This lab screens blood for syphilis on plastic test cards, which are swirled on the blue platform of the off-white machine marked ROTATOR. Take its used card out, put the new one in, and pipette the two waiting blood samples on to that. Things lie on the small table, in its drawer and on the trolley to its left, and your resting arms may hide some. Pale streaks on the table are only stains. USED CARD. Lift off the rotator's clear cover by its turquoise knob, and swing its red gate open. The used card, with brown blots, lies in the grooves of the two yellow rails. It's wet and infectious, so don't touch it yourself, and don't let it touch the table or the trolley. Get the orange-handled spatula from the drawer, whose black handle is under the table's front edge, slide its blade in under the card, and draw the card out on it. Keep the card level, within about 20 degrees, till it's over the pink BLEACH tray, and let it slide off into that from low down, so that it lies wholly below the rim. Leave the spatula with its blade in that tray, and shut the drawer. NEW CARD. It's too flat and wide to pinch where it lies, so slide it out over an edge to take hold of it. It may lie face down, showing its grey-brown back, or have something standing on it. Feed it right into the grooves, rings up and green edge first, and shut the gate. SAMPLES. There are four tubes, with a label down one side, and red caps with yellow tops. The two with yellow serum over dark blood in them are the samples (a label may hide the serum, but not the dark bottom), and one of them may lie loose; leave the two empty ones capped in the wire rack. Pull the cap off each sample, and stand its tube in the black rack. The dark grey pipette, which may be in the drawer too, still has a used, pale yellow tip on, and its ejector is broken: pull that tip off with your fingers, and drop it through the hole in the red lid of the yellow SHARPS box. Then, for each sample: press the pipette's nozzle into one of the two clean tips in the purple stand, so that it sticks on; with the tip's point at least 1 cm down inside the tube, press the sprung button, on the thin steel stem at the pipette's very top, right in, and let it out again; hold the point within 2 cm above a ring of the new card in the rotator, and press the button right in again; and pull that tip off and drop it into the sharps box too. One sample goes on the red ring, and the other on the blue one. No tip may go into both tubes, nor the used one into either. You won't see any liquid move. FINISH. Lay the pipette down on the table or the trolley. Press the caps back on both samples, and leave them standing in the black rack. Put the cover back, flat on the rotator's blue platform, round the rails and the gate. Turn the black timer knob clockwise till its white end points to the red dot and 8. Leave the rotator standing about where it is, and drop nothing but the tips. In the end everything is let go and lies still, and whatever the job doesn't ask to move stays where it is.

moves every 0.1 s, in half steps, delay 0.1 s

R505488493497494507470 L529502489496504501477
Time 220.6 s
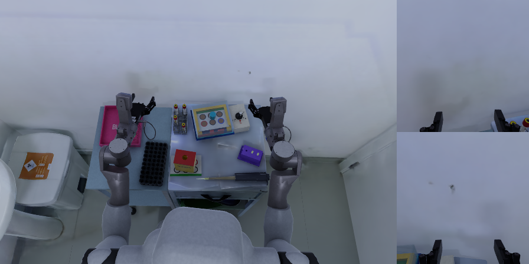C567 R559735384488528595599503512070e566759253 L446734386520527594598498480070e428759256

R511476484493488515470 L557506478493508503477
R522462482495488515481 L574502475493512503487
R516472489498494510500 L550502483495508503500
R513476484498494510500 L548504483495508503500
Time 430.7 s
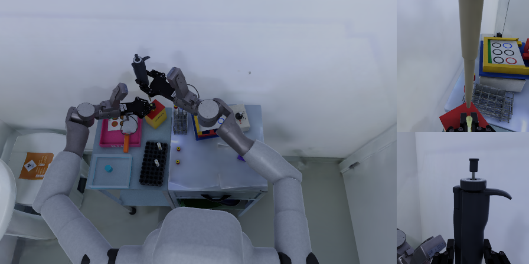C567 R449700386414497551551498586038e567720302 L455753387589534531533500405006e390715285

L500500500500500500515
hold
hold
hold
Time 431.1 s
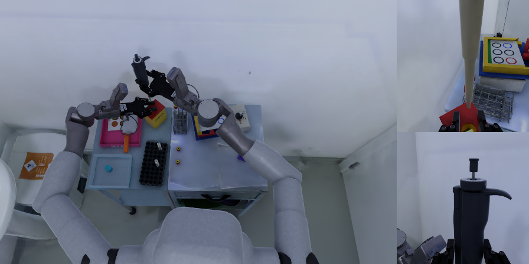C567 R449700386414497551551498586038e567720302 L455753387589534531533500405023e390715285

hold
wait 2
R519516483496500489490
R541532467490498478490
R544528472492498480490
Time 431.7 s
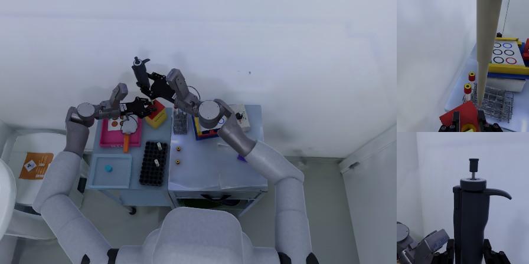C567 R451703383414504550550498587038e570720302 L455753387589534531533500405023e389715284

R541524475492498480490 L479488482498496502524
R542530469490498478490 L456476465497494504524
R546528470492498478490 L447474459499496504514
R544530470492498478490 L454490451497496506500
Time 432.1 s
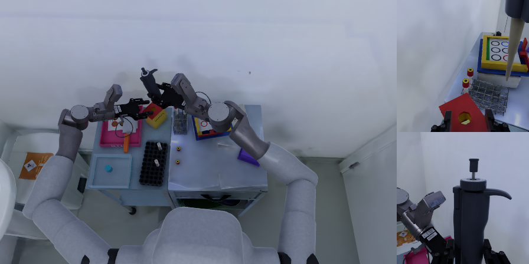C567 R460709376415521547548498588038e579718300 L449750383587536533535499406046e384713279

R544530470492498478490 L458506443492492509500
R542532469492498480490 L459512439490492508500
R528518483496500487490e518500493 L477508459495496505500
R530520483494500487490 L475510461495496505500
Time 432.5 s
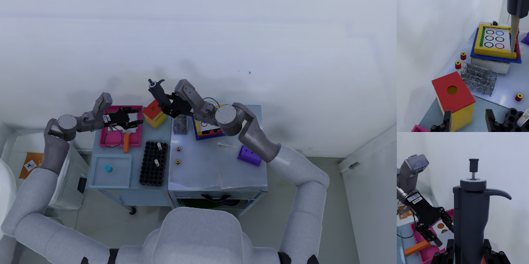C567 R468716370418536544546496588038e586715298 L440750373583542536541497409047e376708267

R537530475491498482490 L465512451495494505500
R544536472490498478490 L452516444495492507500
R528520483494500487490 L473514460495496505500
R528520483496500487490 L475512459495496503500
